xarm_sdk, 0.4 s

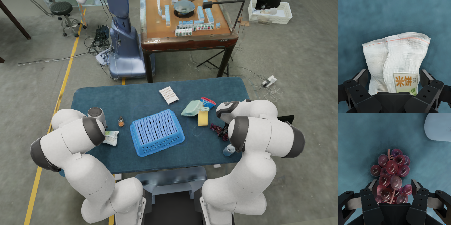R 410 -353 34, -12 26 -96, -75 61 26, 54. L 413 484 24, -4 23 -97, 99 -15 -8, 85. Camera -32 4 1146, 48 0 -88, -2 -100 -2
right.set_servo_cartesian([410.4, -352.7, 34.2, 164.7, 7.1, -131.2])
right.set_gripper_position(539)
left.set_servo_cartesian([412.8, 484.3, 24.0, -175.6, -12.8, 80.4])
left.set_gripper_position(845)

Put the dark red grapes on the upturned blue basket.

right.set_servo_cartesian([410.4, -352.7, 44.0, 164.7, 7.0, -131.2])
right.set_gripper_position(140)
left.set_servo_cartesian([413.2, 485.3, 22.6, -175.5, -12.9, 80.4])
left.set_gripper_position(850)
